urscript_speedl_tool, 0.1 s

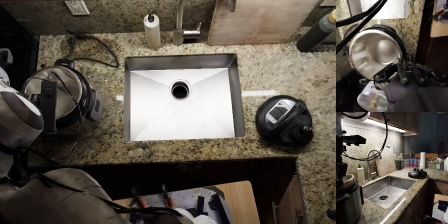R -393 756 156, 1 100 6, 4 6 -100, 12. Camera 989, 0 97 23, 100 0 0

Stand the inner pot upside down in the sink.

speedl(in_tool([0.000, 0.000, 0.000, 0.00, 0.00, 0.00]), a=5)
rq_move(255)
